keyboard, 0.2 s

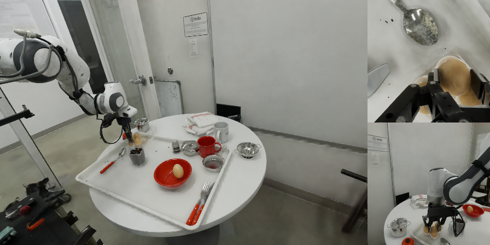R -387 526 889, 0 100 0, -32 0 95, 41. Camera 585, -7 46 89, 99 14 0

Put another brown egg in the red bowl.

> a1 r18 s4 x41
